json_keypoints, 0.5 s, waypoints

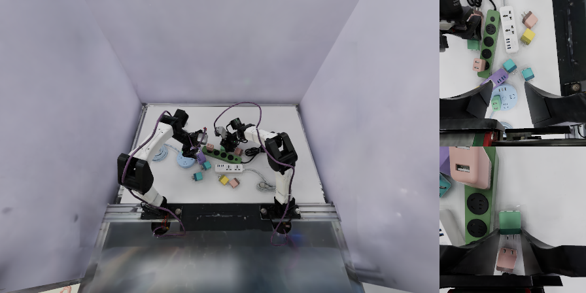R 380 -42 29, 13 56 -81, 97 -23 0, 41. L 270 119 172, -12 -67 -74, -99 16 2, 70. Camera -167 11 944, 52 -1 -86, -1 -100 0
{"right": {"points": [364.1, -109.7, 126.6, 350.4, -34.9, 28.9, 409.8, -49.1, 28.8]}, "left": {"points": [284.6, 198.9, 260.4, 226.0, 125.9, 172.9, 314.6, 111.7, 171.4]}}

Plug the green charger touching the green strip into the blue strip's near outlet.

{"right": {"points": [358.5, -109.2, 196.8, 355.7, -34.4, 102.5, 375.4, -37.6, 101.5]}, "left": {"points": [274.3, 209.1, 240.7, 226.9, 106.6, 180.4, 316.5, 105.2, 178.7]}}
